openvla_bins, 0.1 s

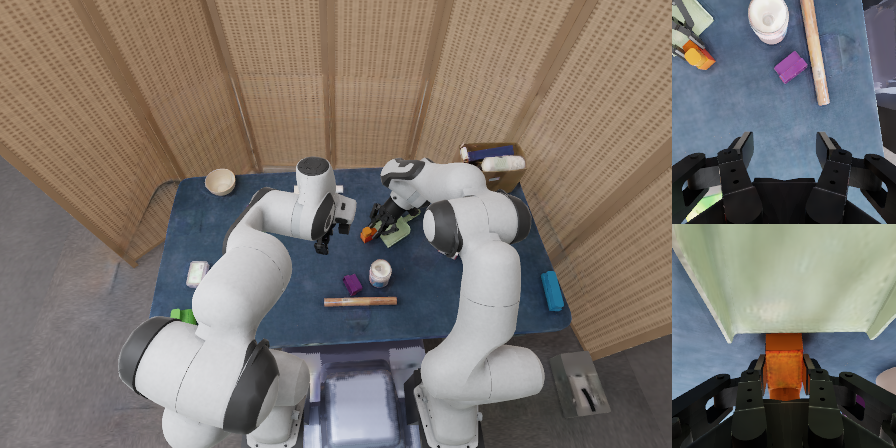R 139 26 1362, -54 67 50, 49 74 -46, 30. L -26 50 1072, 7 54 84, -19 83 -52, 56. Camera 1211, -2 -52 -86

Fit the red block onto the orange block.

129 127 125 128 128 128 0 128 128 128 128 128 128 168
